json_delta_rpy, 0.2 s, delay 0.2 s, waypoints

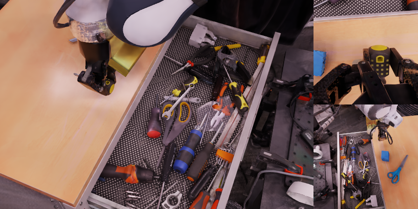R 582 165 65, -1 0 -100, 11 99 0, 28. Camera 313 591 713, 19 -53 -83, -94 -34 0

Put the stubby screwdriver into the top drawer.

{"arm": {"position": {"x": -60.5, "y": -14.5, "z": 3.5}, "rotation": {"roll": -0.2, "pitch": -0.6, "yaw": 21.4}, "grip": 0.00}}
